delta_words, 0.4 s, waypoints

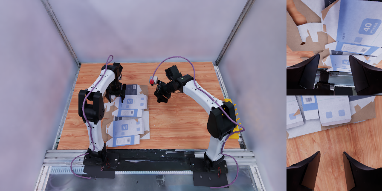R 83 811 498, -64 76 14, 23 1 97, 52. L -192 860 506, -5 100 -1, 100 5 0, 70. Camera 953, -2 85 53, 100 2 0

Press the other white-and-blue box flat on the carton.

R right 0 tipaway 0 open 1 L left 59 up 64 near 26 tipaway 4 cw 3 tipright 2 open 11
